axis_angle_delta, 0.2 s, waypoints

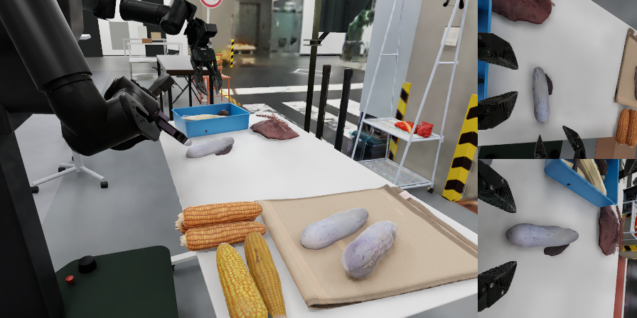R 304 129 57, 66 27 -70, 34 -94 -5, 78. L 427 287 183, 10 -53 -84, -98 -21 2, 38. Camera 189 -874 426, 26 88 -40, 96 -28 0

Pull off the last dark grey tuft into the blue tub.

right position: 0.1 0.1 0.2; rotation: 0.62 -0.52 0.59 0.4; gripper: 7.8
left position: 0.3 0.1 0.2; rotation: -0.03 0.03 -1.00 1.3; gripper: 3.6
